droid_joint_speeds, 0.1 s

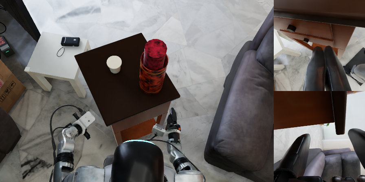R joints -8 -11 30 37 -56 9 -31, 321 -135 722, 98 6 -17, 18 -8 98, 55. L joints 3 37 1 13 4 4 -41, 274 225 726, 64 -37 -68, -67 -70 -25, 0. Camera -31 7 1780, 40 2 -92, 5 -100 0

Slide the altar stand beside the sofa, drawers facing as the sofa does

[-0.01, -0.06, 0.05, -0.09, -0.08, 0.05, 0.12, 0.30, 0.00, 0.00, 0.00, 0.00, 0.00, 0.00, 0.00, 1.00]
